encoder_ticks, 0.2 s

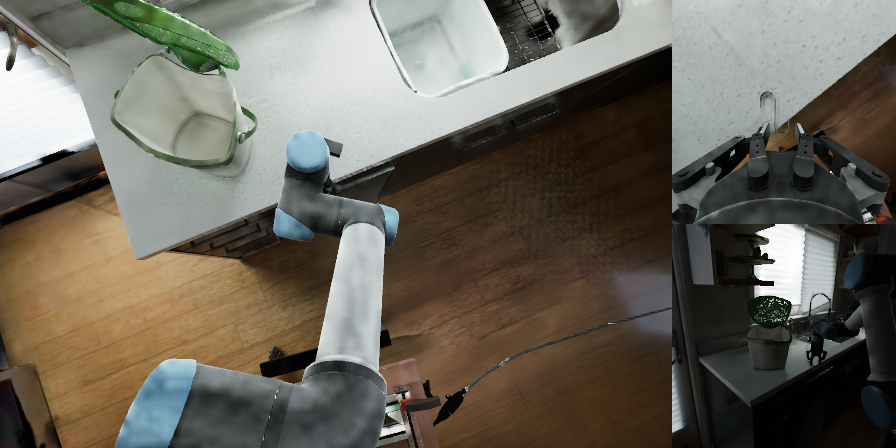R joints -206 -62 107 -136 -90 7, 577 -133 21, 0 0 -100, -54 -84 0, 40. Camera 360 -129 919, 12 -3 -99, -25 -97 0
-297,1347,3270,503,1026,2124,40

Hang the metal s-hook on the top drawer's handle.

-296,1348,3273,500,1026,2121,0
